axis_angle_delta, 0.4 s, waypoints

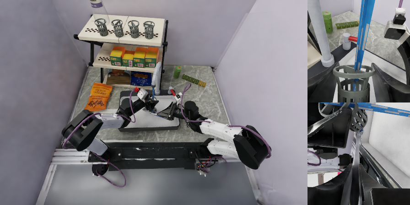R 206 -28 159, 43 87 -22, 12 -30 -94, 12. L 301 3 183, 58 -81 7, -82 -57 10, 58. Camera -131 33 864, 51 -3 -86, -3 -100 2

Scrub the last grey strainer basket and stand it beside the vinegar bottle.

right position: -0.4 -0.8 0.1; rotation: -0.39 0.36 0.85 0.3; gripper: 0.0
left position: 0.0 0.0 0.1; rotation: -0.32 -0.52 -0.79 0.4; gripper: 1.6
